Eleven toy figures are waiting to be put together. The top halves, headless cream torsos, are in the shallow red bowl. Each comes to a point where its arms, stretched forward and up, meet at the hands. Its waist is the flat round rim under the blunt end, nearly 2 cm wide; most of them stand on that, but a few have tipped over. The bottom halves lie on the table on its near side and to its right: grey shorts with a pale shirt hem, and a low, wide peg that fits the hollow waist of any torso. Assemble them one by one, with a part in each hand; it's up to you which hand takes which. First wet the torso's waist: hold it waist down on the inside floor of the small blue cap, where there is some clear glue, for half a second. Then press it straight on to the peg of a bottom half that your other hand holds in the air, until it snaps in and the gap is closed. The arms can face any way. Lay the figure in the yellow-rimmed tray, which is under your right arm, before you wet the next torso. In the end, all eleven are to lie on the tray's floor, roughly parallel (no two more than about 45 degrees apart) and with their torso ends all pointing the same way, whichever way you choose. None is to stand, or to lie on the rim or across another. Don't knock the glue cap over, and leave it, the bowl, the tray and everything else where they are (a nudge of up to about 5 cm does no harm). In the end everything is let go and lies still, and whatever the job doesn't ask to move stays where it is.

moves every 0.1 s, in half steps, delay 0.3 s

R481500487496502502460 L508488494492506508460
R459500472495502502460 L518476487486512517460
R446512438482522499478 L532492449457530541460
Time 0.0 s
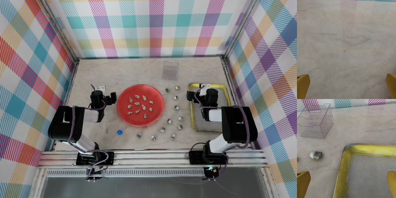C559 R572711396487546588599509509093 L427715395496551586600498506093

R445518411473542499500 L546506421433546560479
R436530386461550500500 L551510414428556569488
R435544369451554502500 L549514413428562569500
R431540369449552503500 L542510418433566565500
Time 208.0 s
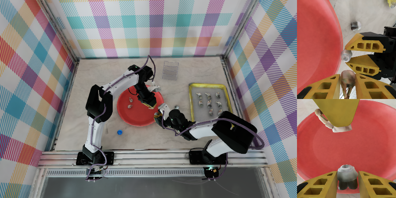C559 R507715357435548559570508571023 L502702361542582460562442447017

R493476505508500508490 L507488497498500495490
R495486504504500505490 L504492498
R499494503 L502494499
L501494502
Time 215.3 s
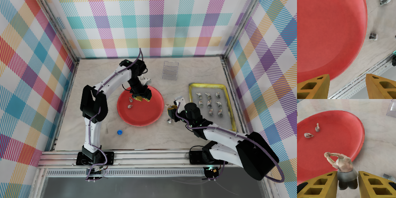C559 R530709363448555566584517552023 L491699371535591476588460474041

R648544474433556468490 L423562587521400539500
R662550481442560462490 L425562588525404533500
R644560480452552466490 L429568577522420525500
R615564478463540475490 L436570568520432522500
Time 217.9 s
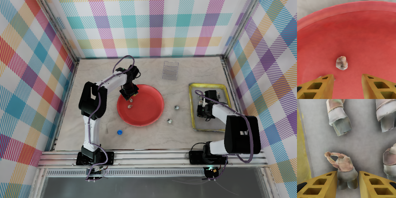C559 R580729363505595530599501483033 L468722390504600504580494560033

R499496507 L496526495495504504500
R499496507 L498516496496504502500
R499496507 L499512498
R499496507 L499508498
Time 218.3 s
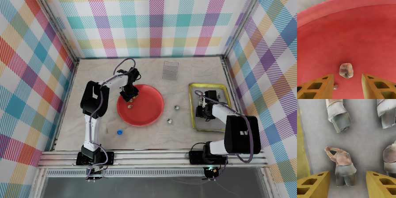C559 R580729362505595529599500484042 L468726388502600501580498560033

R499496507 L499506498
R499496507 L499506498
R500498504 L499506498
L499504498
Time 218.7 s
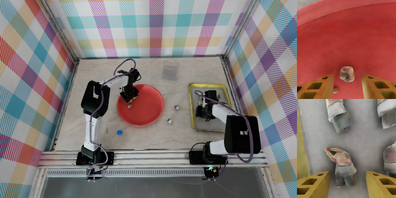C559 R580729362505595529599500484042 L468728388501600500580499560033

L499504498
hold
hold
hold
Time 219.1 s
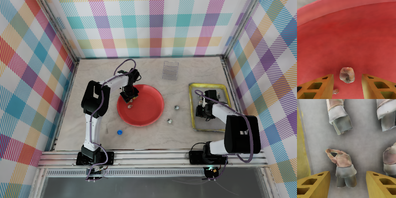C559 R580729363505595530599500484042 L468728388501600500580499559033

hold
R498478501 L499500498498500501467
R498456501 L499500498498500501467
R475440498495518502500 L500500500498500501484
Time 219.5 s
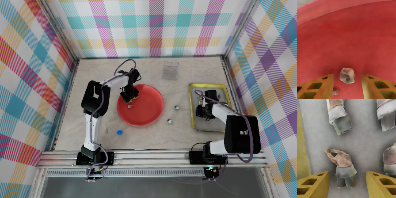C559 R580729363505595530599500484042 L468729388501600500581499558033

R453432492488538503500 L500500500498500501484
R436450493489580505509 L500500500498500501484
R437474491489620505509
R446502487487632501505 L502474505505500498490
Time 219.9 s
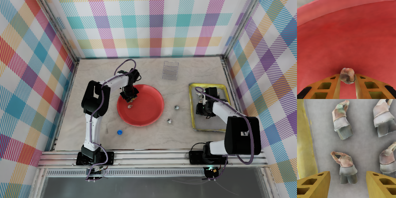C559 R578724365504595530598501482042 L467729388501600500581499558017

R451510489486630498500 L506448513513500494490
R452504495492622492500 L496408476509518496490
R452498500498616490500 L484366439505536498490
R447498504503606488500 L474364387510574498490
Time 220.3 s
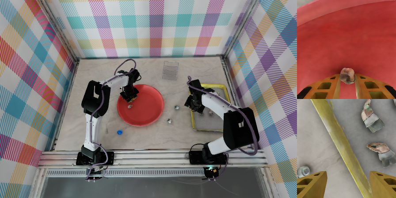C559 R562718369510597523584505446050 L467729388501600499581500558017

R444502507505598487500 L464390345512606497490
R448506510505580487500 L462440325511616500490
R453510512505564487500 L472470338514616498490
R483520497501544487500 L477498348514606498490
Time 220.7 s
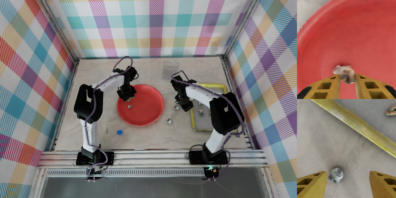C559 R548719374517597516549506413050 L464716380502600503591497542017

R507528486498530486500 L480514356517598495490
R527522477495520485500 L493538396518578492490
R528514479495514485500 L504556435521560488490
R528512479495510485500 L508558474516536491490
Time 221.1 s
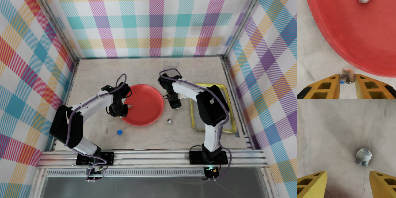C559 R537721379520597515525510404050 L456713350501600500599499489017

R528510479494508485500 L509550491512520493490
R528510479494506485500 L516520511515510489490
R528512479494506485500 L518506516513506490490
R525510478494506487500 L517498514511506491490
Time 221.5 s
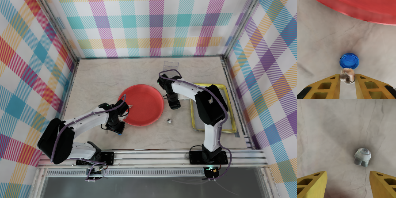C559 R537722379521597514520510403050 L451724334500600499592499462017

R522510480493504490500 L516498511510504493490
R514506483494502492500 L512498508510504493490
R507502490 L512498508508502494490
R502500495 L510496507507502495490
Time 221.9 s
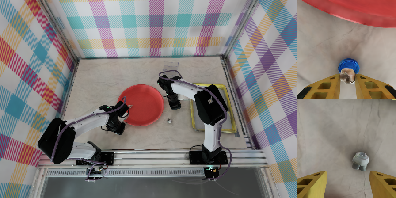C559 R539723378525596513518509402050 L452726335502600501591499459017

L509494505507502495490
L506494504505502496490
L503496501
hold
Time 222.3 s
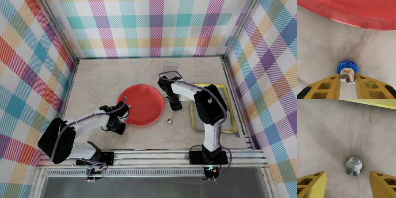C559 R540723377528595511517506402050 L453726335503600502591498459017

hold
hold
hold
R500510500499494494500 L496510495495500504490
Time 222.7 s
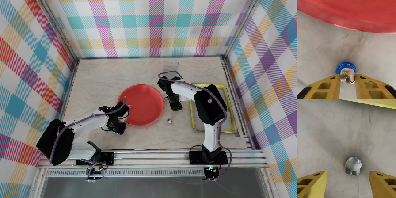C559 R540723376528595511518506402050 L453725336505600504591498458017

R502522499498490486500 L493520490490500507490
R503532497496488482500 L490524487487500510490
R505536496496488480500 L489526485485500511490
R506528499496492486500 L490522487489500509490
R507520501498494490500 L493518490490500507490
R506512504498496495500 L494516492492500506490
R502508505 L495514493493500505490
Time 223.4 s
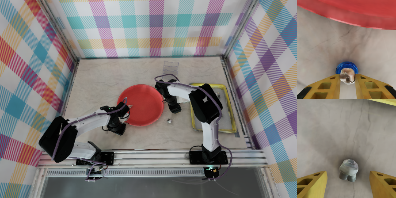C559 R540728375535593509522501402050 L453728334502600501591499458017

R502506505 L495510493493500505490
R501502506 L495508493493500505490
R501502506 L495508493493500505490
R501500506 L495508493493500505490
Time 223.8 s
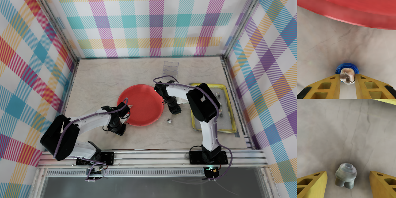C559 R541730374538592508523499403050 L452729334501600499591499458017

R501500506 L498506495
R501502506 L498506495
R501502506 L496506495
R498502505 L496506495
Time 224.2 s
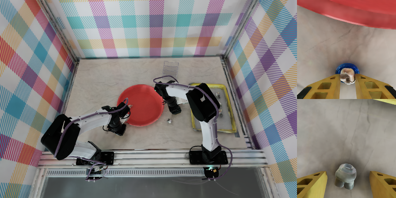C559 R541731374538592508523499403050 L452729334500600499591499458017

R498500505 L498506495
R498500505 L498506495
R498498505 L496506495
R498498505 L496506495
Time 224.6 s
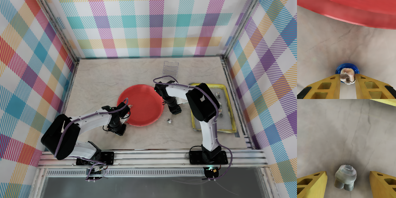C559 R541731374539592508524498403050 L452729334500600499591499458017

R497498503 L498506495
R497498503 L498506495
L498506495
L496506495
